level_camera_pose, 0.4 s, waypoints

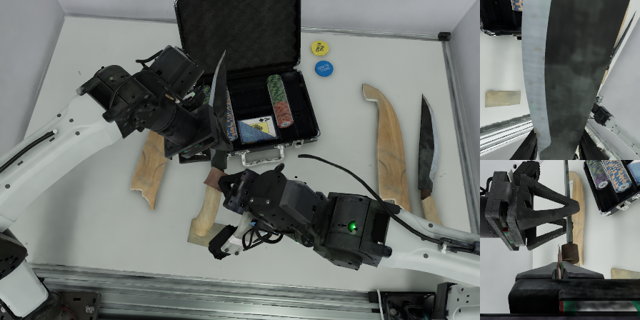R -19 593 204, -63 57 52, 63 77 -8, 4. L -40 630 281, 56 83 -5, 82 -54 19, 42. Camera 851, 0 92 38, 100 0 0
R495648301437557552563577492004 L490657320556583495582446519042

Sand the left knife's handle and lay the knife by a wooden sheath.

R491653284426566513565575492000 L490657320556583496582446519027
